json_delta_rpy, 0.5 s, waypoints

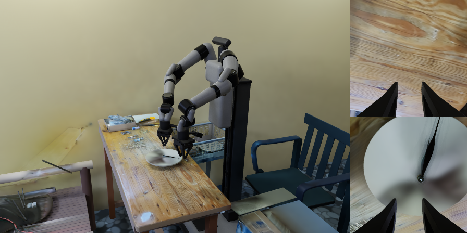R 422 193 105, 0 -1 -100, 54 84 -1, 30. L 411 437 142, 1 2 -100, -31 95 1, 28. Camera 907 1705 839, -32 -88 -34, -94 34 0

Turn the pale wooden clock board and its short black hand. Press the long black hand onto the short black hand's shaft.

{"right": {"position": {"x": 0.0, "y": -0.4, "z": -0.9}, "rotation": {"roll": 0.1, "pitch": 0.0, "yaw": 0.0}, "grip": 0.35}, "left": {"grip": 0.32}}
